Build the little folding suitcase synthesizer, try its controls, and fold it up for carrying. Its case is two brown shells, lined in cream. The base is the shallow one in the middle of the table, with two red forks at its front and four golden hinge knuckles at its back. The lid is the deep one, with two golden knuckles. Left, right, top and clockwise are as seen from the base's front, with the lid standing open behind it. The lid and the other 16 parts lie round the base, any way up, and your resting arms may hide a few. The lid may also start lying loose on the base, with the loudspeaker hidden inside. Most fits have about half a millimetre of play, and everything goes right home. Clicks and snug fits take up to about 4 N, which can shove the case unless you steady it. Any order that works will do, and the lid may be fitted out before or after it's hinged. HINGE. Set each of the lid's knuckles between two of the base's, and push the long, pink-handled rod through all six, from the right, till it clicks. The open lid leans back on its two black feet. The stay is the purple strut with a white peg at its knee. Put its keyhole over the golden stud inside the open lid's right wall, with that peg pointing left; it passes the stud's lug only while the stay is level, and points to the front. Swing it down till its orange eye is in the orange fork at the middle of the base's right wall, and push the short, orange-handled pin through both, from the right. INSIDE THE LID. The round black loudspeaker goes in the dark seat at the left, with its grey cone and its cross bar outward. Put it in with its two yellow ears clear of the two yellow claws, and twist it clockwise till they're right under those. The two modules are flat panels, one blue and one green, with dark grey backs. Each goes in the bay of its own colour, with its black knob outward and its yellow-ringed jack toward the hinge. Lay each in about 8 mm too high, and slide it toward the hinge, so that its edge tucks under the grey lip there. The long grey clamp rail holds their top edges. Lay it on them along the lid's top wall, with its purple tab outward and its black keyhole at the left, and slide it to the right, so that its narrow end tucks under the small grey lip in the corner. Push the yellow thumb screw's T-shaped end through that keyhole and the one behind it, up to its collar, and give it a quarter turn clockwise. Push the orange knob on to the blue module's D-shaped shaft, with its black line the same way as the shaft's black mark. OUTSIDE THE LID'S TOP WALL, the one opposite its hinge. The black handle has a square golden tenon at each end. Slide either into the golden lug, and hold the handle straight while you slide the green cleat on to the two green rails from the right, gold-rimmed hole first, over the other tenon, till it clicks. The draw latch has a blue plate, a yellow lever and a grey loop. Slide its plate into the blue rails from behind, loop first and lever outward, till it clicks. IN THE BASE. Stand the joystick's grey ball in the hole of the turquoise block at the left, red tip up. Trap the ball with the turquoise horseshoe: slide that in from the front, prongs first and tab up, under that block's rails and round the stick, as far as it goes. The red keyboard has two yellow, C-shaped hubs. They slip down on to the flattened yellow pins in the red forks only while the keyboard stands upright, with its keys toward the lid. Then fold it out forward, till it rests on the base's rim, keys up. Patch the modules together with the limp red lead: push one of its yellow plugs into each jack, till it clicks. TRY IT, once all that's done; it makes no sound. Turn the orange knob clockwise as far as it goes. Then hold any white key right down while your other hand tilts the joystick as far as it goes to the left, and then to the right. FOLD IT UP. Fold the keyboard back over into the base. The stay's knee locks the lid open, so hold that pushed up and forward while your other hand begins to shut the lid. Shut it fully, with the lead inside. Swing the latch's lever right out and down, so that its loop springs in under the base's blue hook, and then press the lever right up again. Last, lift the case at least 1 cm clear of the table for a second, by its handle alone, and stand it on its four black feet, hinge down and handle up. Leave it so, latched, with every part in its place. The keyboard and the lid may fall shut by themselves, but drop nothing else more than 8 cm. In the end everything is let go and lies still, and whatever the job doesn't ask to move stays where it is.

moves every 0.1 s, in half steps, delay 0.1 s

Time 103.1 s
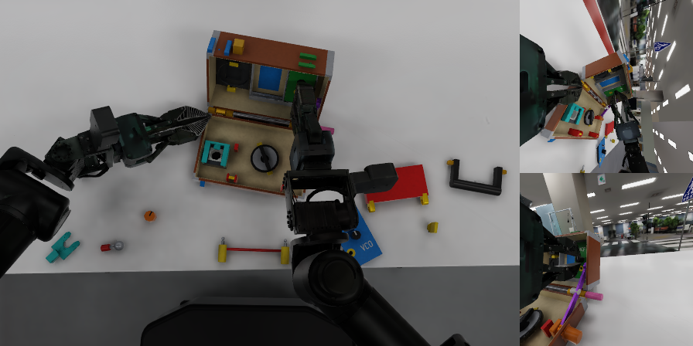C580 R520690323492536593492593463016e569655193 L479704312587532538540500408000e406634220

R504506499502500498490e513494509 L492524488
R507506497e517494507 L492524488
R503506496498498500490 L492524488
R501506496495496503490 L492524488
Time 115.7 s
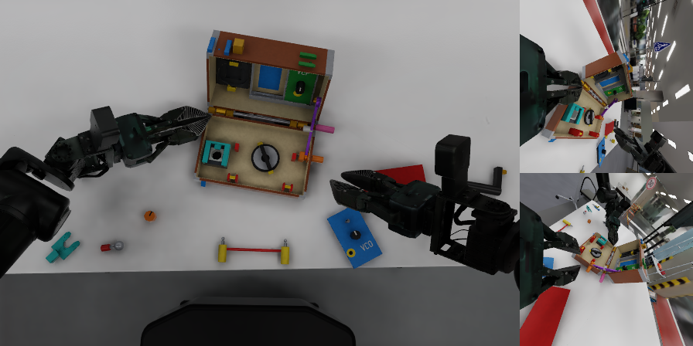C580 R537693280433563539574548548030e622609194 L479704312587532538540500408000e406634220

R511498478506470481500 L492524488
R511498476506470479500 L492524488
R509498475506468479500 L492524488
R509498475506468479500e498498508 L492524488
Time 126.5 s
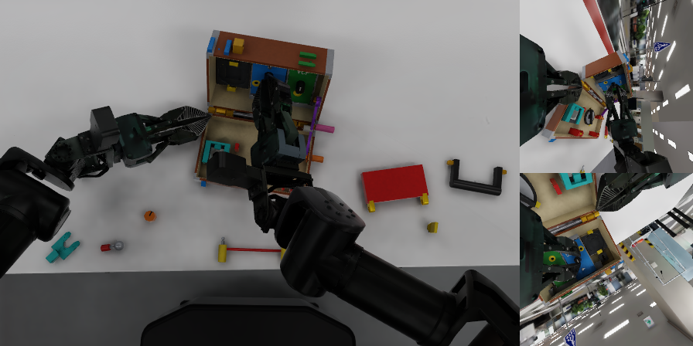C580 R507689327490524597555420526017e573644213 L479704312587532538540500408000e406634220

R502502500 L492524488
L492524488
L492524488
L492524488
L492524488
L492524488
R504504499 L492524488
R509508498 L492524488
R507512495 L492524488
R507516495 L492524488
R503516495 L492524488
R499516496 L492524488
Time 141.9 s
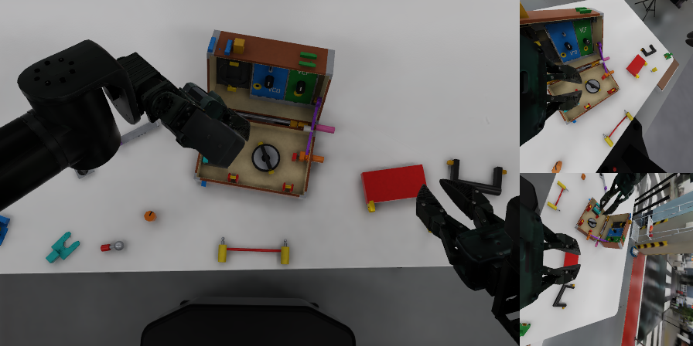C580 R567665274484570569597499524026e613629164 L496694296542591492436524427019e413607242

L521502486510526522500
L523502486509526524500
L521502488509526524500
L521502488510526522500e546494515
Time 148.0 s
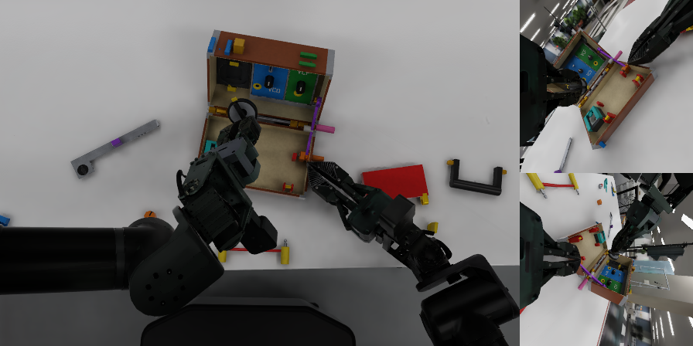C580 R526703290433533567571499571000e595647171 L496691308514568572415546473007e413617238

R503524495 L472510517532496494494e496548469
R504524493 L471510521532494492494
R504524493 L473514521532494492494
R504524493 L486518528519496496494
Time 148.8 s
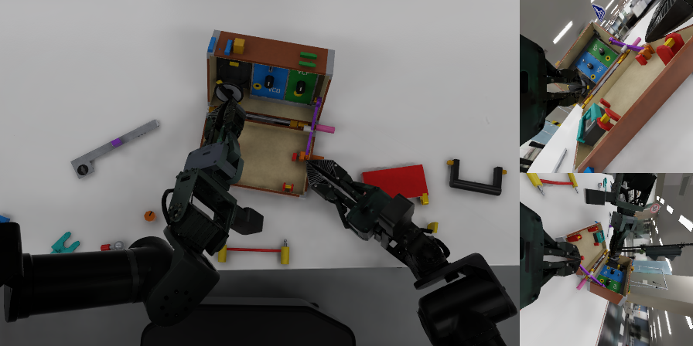C580 R525703291433531567571499571000e594648172 L490694318515541590420559487007e416630231

R504524491 L505506517
R504524491 L503502517
R504524491 L503502515
R504524491 L503504517
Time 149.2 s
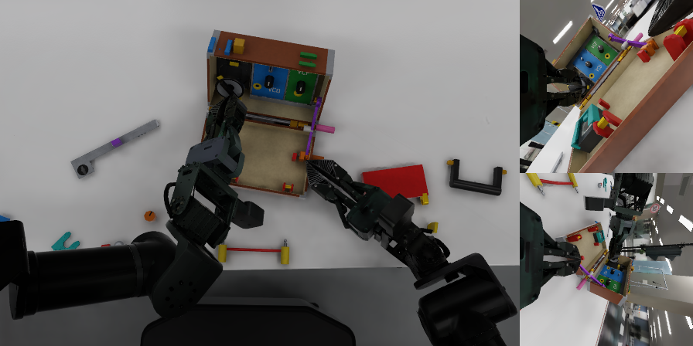C580 R525703291433531567571499571000e594648172 L490696321515541590420559487007e418630231

R504524491 L503504517
R504524491 L501502515
R504524491 L502500509
R504524491 L501498504
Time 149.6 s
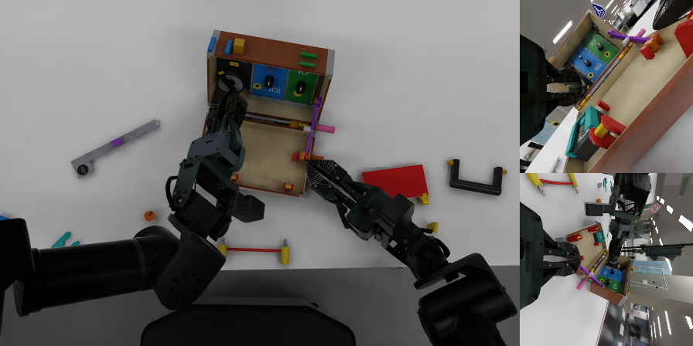C580 R525703291433531567571499571000e594648172 L491697323515541590420559487007e420631231

R504524491
R504524491
R504524491
R504524491
R504524491
R504524491
R504524491 L501500506
R504524491 L504500511
R504524491 L506500513
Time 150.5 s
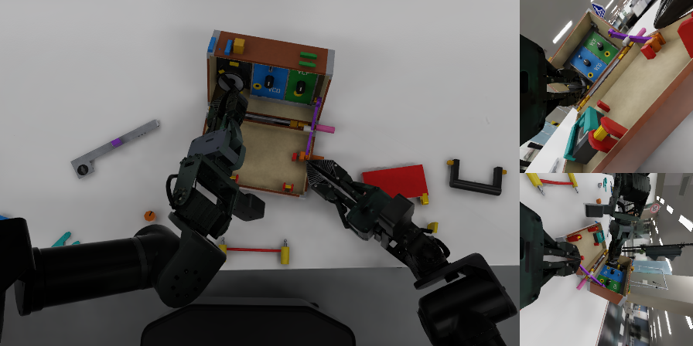C580 R525703291433531567571499571000e594648172 L491697324515541590420559487007e420631231

R504524491 L504500509
R504524491 L501498504
R504524491
R504524491
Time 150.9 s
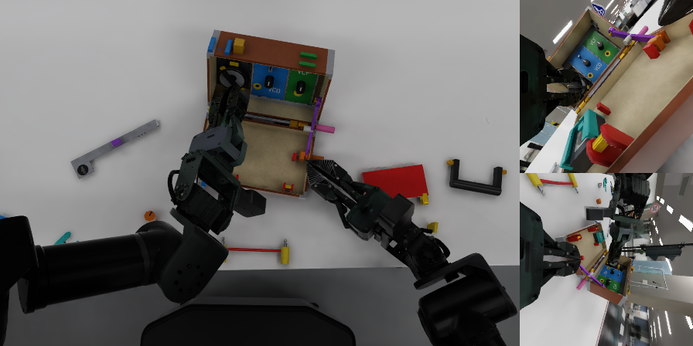C580 R525703291433531567571499571000e594648172 L491697325515541590420559487007e421631231

R504524491
R504524491
R504524491
R504524491
R504524491 L502500500
R504524491 L504500501
R504524491 L504500503
R504524491 L499500504
R504524491 L499500504
R504524491 L501500504
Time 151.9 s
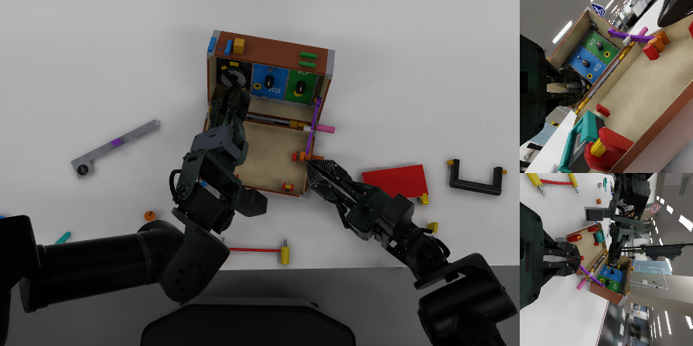C580 R525703291433531567571499571000e594648172 L492697326515541590420559487007e421631232

R504524491 L501500504
R504524491 L501500504
R504524491 L499502504
R504524491 L501502504
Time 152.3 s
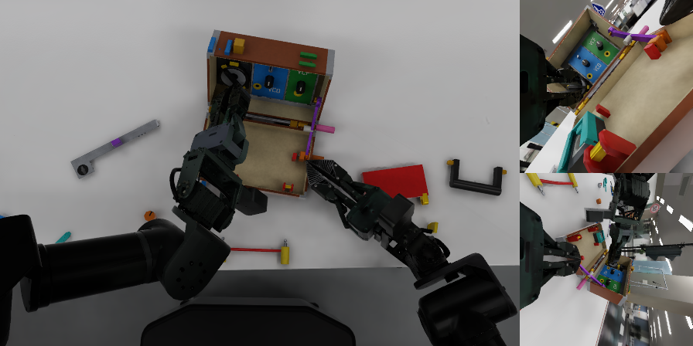C580 R525703291433531567571499571000e594648172 L492697326515541590420559487006e422631232

R504524491
R504524491 L502502502
R504524491
R504524491
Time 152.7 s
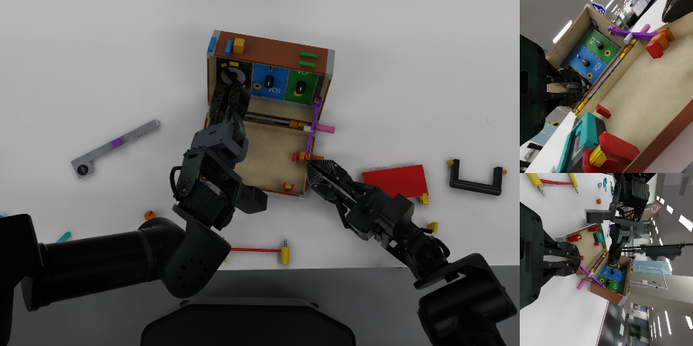C580 R525703291433531567571499571000e594648172 L492697327515541590420558487006e422631232

R504524491 L502500500
R504524491 L502502502
R504524491 L504502503
R504524491 L502502502
R504524491 L502500500
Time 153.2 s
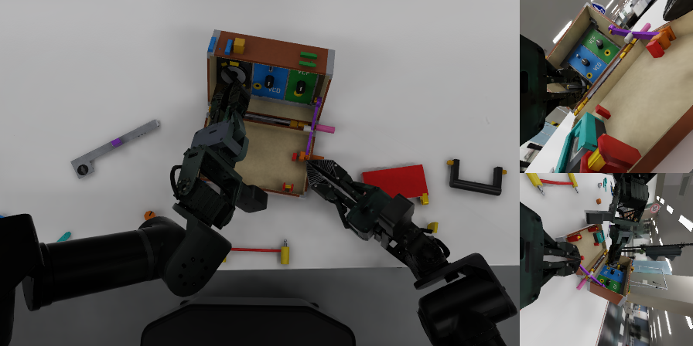C580 R525703291433531567571499571000e594648172 L492698328515541590420559487006e422631232

R504524491 L500500498
R504524491
R504524491
R504524491
R504524491
R504524491
R504524491
R504524491
R504524491
R504524491
R504524491
R504524491
R504524491
R504524491
R504524491
R504524491
R504524491
R504524491 L498500502503506515494
R504524491 L498502502505512527494
R504524491 L497504504506516534494
R504524491 L497502505505516536494
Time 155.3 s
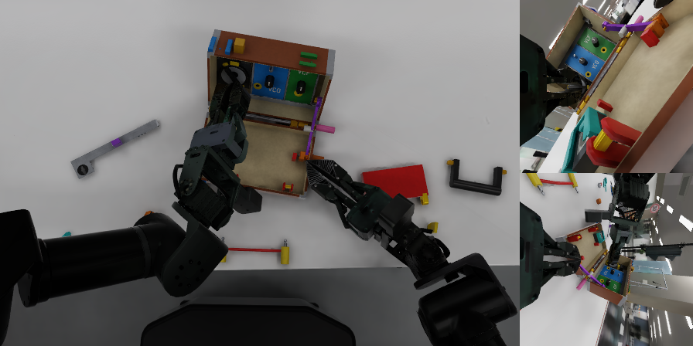C580 R525703291433531567571499571000e594648172 L492698327515540590411546494006e422628234

R504524491 L497502504507516536494
R504524491 L497502504508516534494
R504524491 L497502504506514534494
R504524491 L497502504506514534494
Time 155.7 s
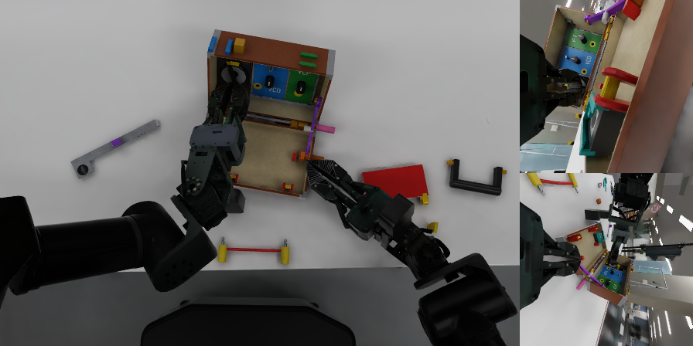C580 R525703291433531567571499571000e594648172 L491698327515540590404526505007e423624237

R504524491 L497500504507516536494
R504524491 L496500501507516536494
R504524491 L496500499506516534494e498478512
R504524491 L496498501506514534494e498478510
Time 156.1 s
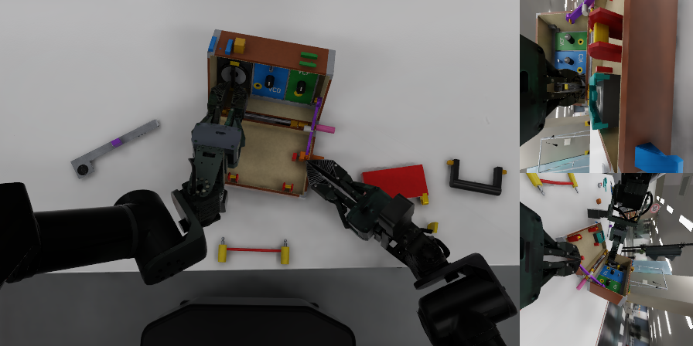C580 R525703291433531567571499571000e594648172 L491698327515540591401501516006e423619240

R504524491 L498500502502508519494
R504524491 L500500500500500500494
R504524491 L500500500500500500493
R504524491
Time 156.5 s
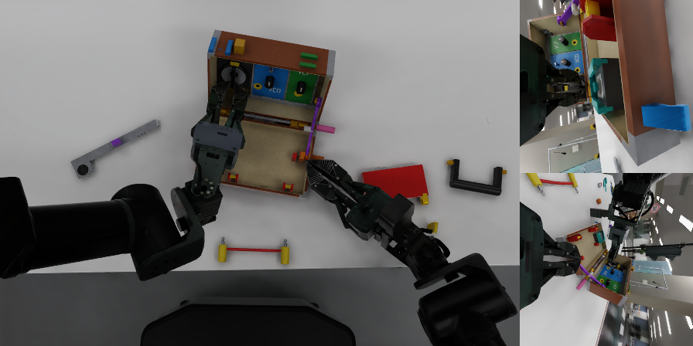C580 R525703291433531567571499571000e594648172 L491698327515540590403490521007e423617241

R504524491
R504524491
R504524491
R504524491 L500500500500500500514
R504524491
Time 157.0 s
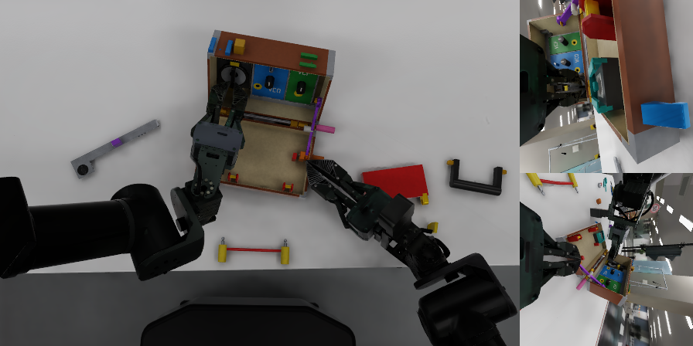C580 R525703291433531567571499571000e594648172 L491698327515540590403490521008e423617241

R504524491
R504524491 L500500502500500500494
R504524491 L498500502500500500491
R504524491 L498500502500500500492
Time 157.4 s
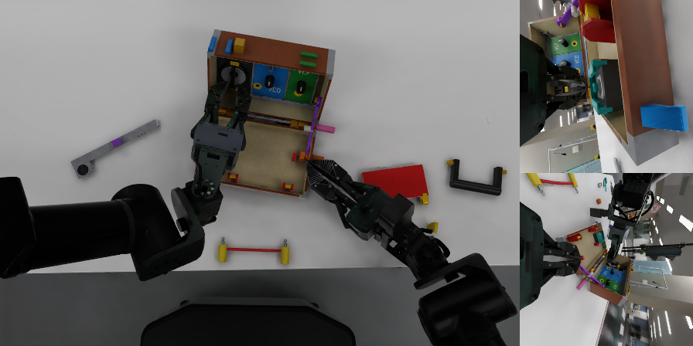C580 R525703291433531567571499571000e594648172 L491698327516540590403490521012e423617241

R504524491
R504524491
R504524491
R504524491
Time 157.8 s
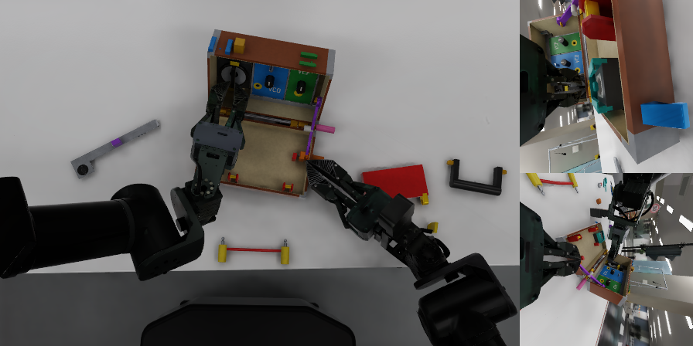C580 R525703291433531567571499571000e594648172 L491698327516540590403490521009e423616241

R504524491
R504524491 L495488473
R504524491 L490476447498498500500
R504524491 L491480453
R504524491 L489480471488496487500
R504524491 L482478480478490477500
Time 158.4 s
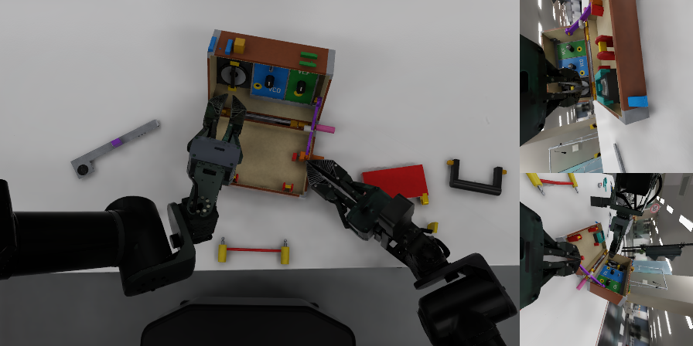C580 R525703291433531567571499571000e594648172 L489695318516544589402493520009e417612241

R504524491 L482474488474488475500
R504524491 L487474493474490475500
R504524491 L485474495474490475500
R504524491 L482474497474488475500
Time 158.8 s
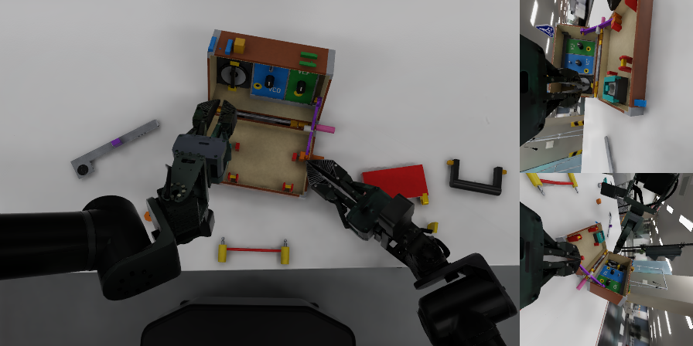C580 R525703291433531567571499571000e594648172 L485692316518558580402515512009e408607239

R504524491 L484476497476488475500
R504524491 L486478497477488473500
R504524491 L485484495479488471505
R504524491 L484484497481488470505e461502472
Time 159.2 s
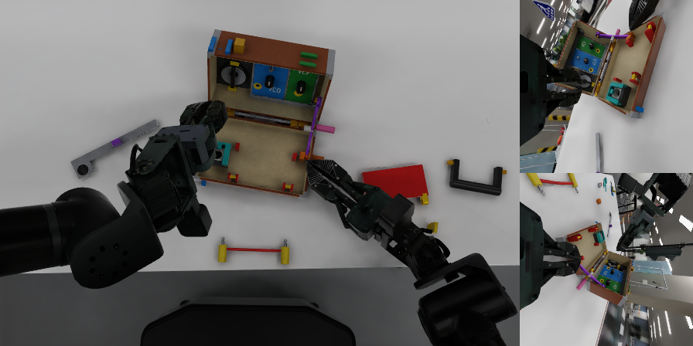C580 R525703291433531567571499571000e594648172 L482688315524567570406535499009e399604235

R504524491 L483490495481488472507
R504524491 L483494495479486471505
R504524491 L485494493481486470500
R504524491 L483494493481486470500
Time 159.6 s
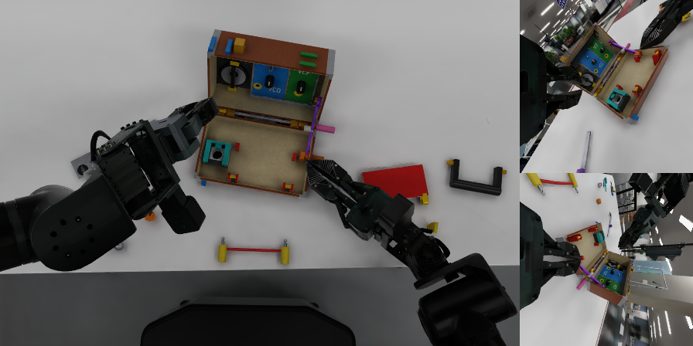C580 R525703291433531567571499571000e594648172 L479686314533570563417554485016e393604230

R504524491 L482498490481486470500
R504524491 L483494495483484470500
R504524491 L481498494485482471500
R504524491 L481500494487482471500
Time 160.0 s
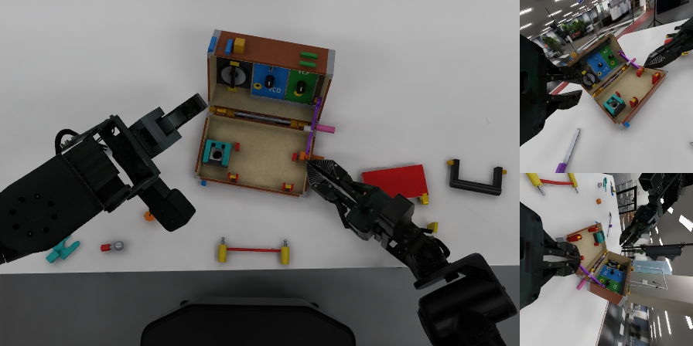C580 R525703291433531567571499571000e594648172 L476685313542569559434568469016e388604225

R504524491 L481504492485482471505
R504524491 L484502491486482469505
R504524491 L481502494488480469500
R504524491 L479504494487480471500
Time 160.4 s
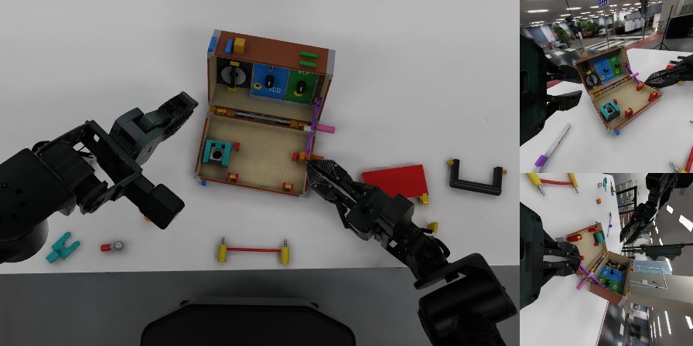C580 R525703291433531567571499571000e594648172 L474685312549564559453576456020e384606221

R504524491 L481504492487480473500
R504524491 L479504494489478473500e485518471
R504524491 L481504492489478471500e488520469
R504524491 L482506490489476471500
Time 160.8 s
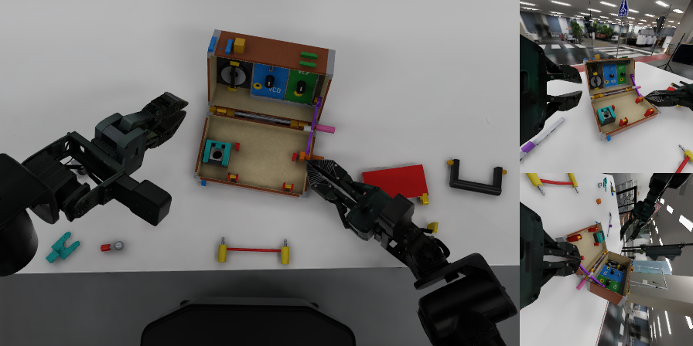C580 R525703291433531567571499571000e594648172 L470685311553558562477580444020e382608215

R504524491 L484504491491476474500
R504524491 L484504491491476474500
R504524491 L484506491489476473505
R504524491 L484506491489476473505
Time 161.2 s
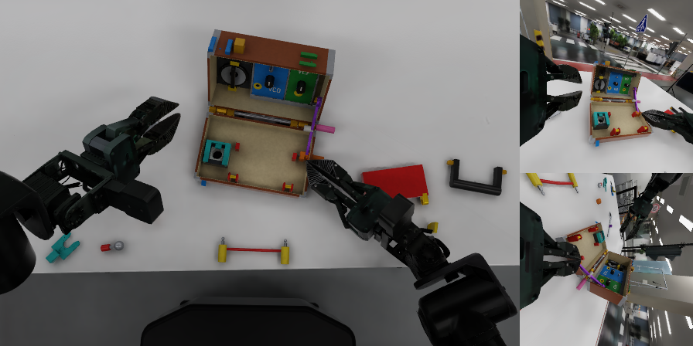C580 R525703291433531567571499571000e594648172 L466685310553550568508577437021e380611210

R504524491 L484504491491474474500
R504524491 L484506491491474476500
R504524491 L484506489490474478500
R504524491 L484504489490472478500
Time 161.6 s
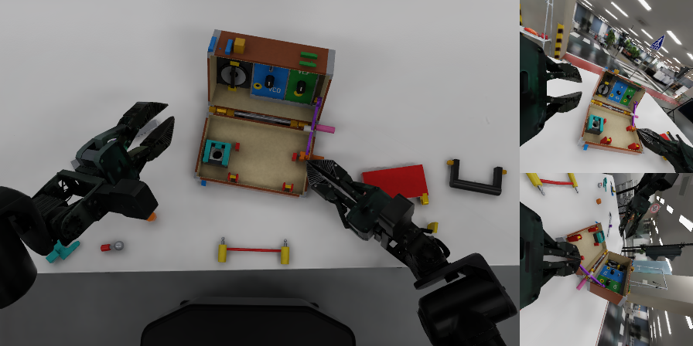C580 R525703291433531567571499571000e594648172 L463685309549545575532571437025e379612208

R504524491 L486506489488472477500
R504524491 L488506489490472478500
R504524491 L485504491490472480505
R504524491 L488506489488472479505
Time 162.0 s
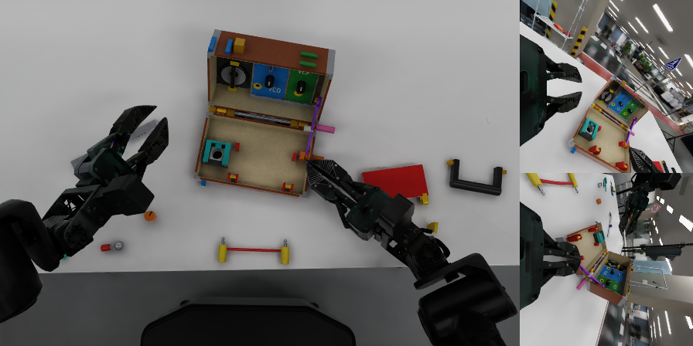C580 R525703291433531567571499571000e594648172 L459686308537544582559557443026e378614205

R504524491 L487502491490472480500
R504524491 L490504490490472480500
R504524491 L492504488487472481500e506520489
R504524491 L492504490487472481500e508522491
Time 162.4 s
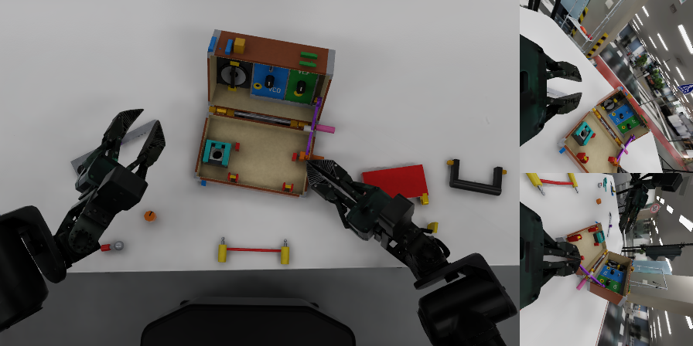C580 R525703291433531567571499571000e594648172 L455686307525546585577544454029e379617204

R504524491 L492502490487470481500
R504524491 L489504492487470483500
R504524491 L493502493487472483500
R504524491 L491502492485470483500
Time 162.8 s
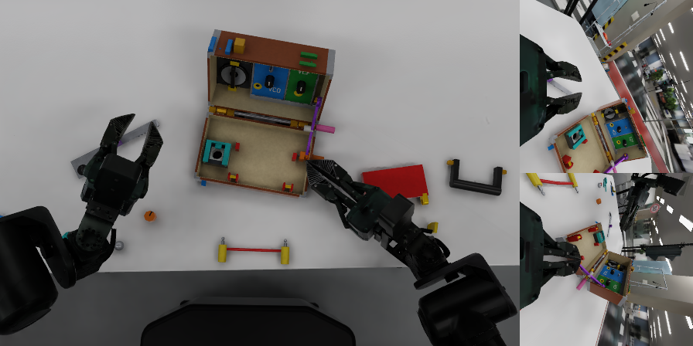C580 R525703291433531567571499571000e594648172 L451687305511551585591529470029e381620204

R504524491 L491502492485470485500
R504524491 L491502492485472485500
R504524491 L489506492483472484500
R504524491 L487506493482472486500
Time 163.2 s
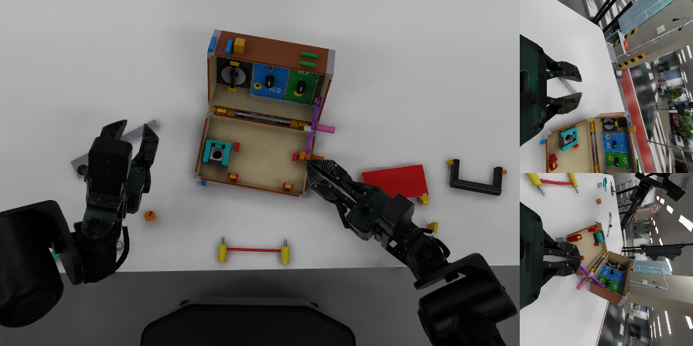C580 R525703291433531567571499571000e594648172 L448688303499561579598516489029e383623205

R504524491 L488504498482472486500
R504524491 L488504498480472486500
R504524491 L486504499480470486500
R504524491 L485504501482470488500e520518510
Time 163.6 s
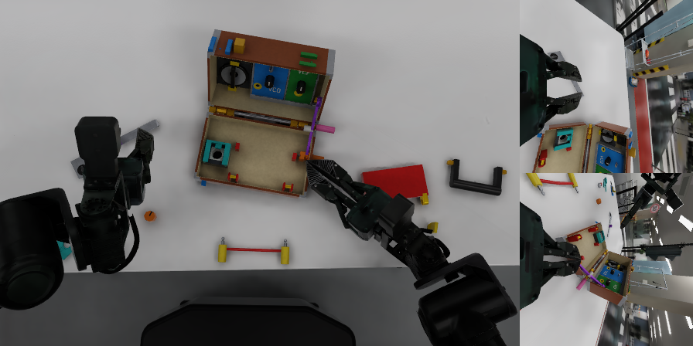C580 R525703291433531567571499571000e594648172 L445690301489573567599507509029e386625208

R504524491 L486508499480474488500
R504524491 L487512495476474487500
R504524491 L480514496476474489500
R504524491 L486512499476476487500
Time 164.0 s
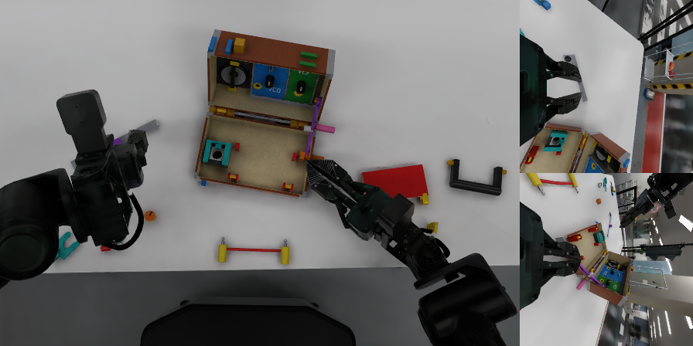C580 R525703291433531567571499571000e594648172 L441693299484585551596502528029e390627211

R504524491 L484514499476480487500
R504524491 L487512502480482490500
R504524491 L487510502485486493500
R504524491 L497504504493494496500
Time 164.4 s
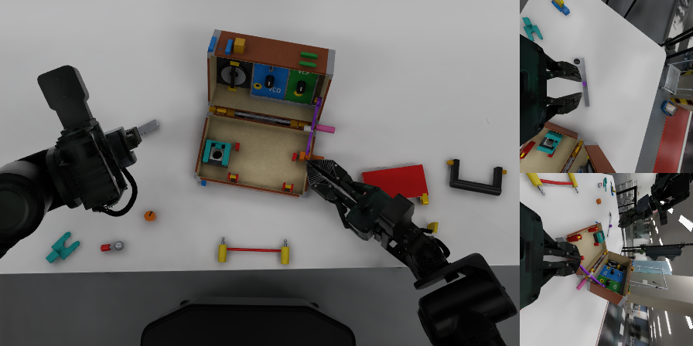C580 R525703291433531567571499571000e594648172 L439696298485593535592500540029e392627214

R504524491 L494504501493492496500e499484516
R504524491 L496508497487490493500e500480520
R504524491 L486510499485488495500
R504524491 L488508500487488495500
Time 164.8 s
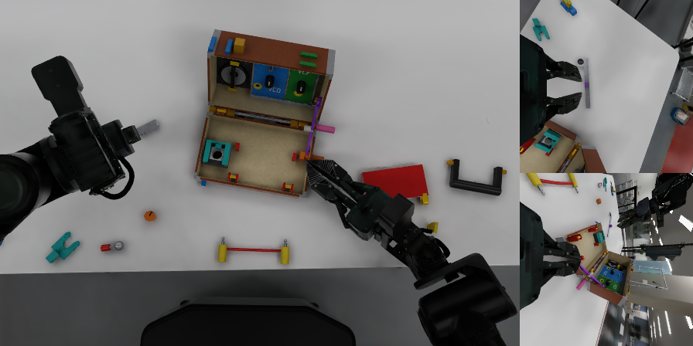C580 R525703291433531567571499571000e594648172 L437698297486596525589501547029e393625217

R504524491 L498504502495496497500
R504524491
R504524491
R504524491
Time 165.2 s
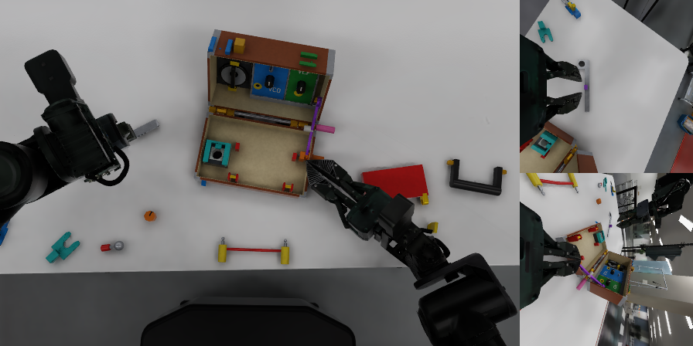C580 R525703291433531567571499571000e594648172 L437698297486596523588501548029e394625218

R504524491
R504524491
R504524491
R504524491
R504524491 L497516504
R504524491 L496530507
R504524491 L495534505
R504524491 L498530502
R504524491 L498524500e499492506
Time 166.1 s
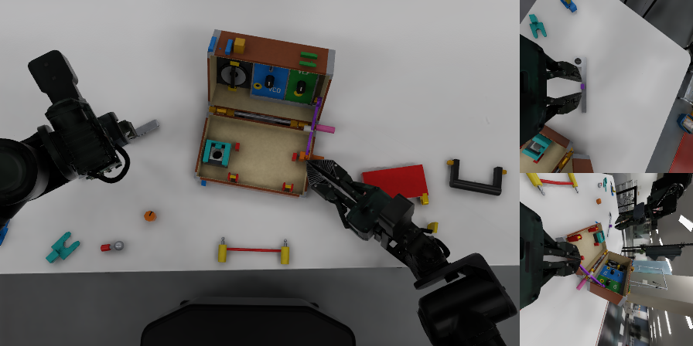C580 R525703291433531567571499571000e594648172 L435703300487596523588501548029e395625219

R504524491 L498520500e496488507
R504524491 L493516503
R504524491 L491516502
R504524491 L496516501
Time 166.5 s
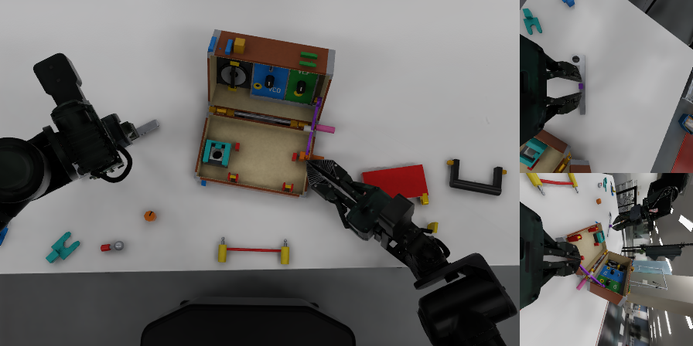C580 R525703291433531567571499571000e594648172 L435707300487596523588501548029e395624220

R504524491 L500516500
R504524491 L500512498
R504524491 L500506498498500498470
R504524491 L503504496498500498470
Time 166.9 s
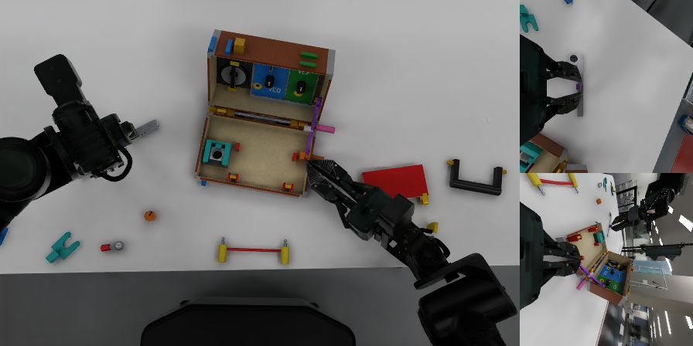C580 R525703291433531567571499571000e594648172 L435709301487596523588500548021e395625220

R504524491 L500502498500500500479
R504524491 L500502498500500500485
R504524491 L500502498500500500485
R504524491 L500502498500500500485
R504524491
R504524491
R504524491
R504524491
R504524491
R504524491
R504524491
R504524491
R504524491 L500468500
R504524491 L500438500
